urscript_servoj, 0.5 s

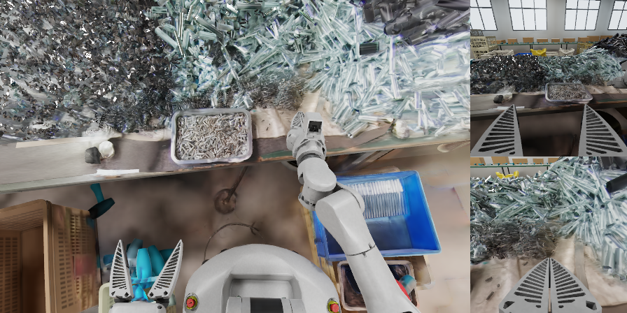R joints -27 -6 -26 -78 34 -37 -35, 748 -104 9, 81 -4 -58, -5 -100 0, 0. L joints 127 -4 -9 -164 -5 18 -5, 340 274 185, 93 4 -36, 4 -100 -1, 119. Camera 360 75 796, 30 3 -95, 3 -100 -2
servoj([-0.4663, -0.0995, -0.4583, -1.3565, 0.6007, -0.6472, -0.6104]) # right
rq_move(255) # right
servoj([2.2206, -0.0728, -0.1488, -2.8574, -0.0856, 0.3066, -0.0868]) # left
rq_move(2) # left

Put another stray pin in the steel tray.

servoj([-0.5028, -0.0700, -0.4772, -1.5449, 0.6306, -0.7899, -0.6939]) # right
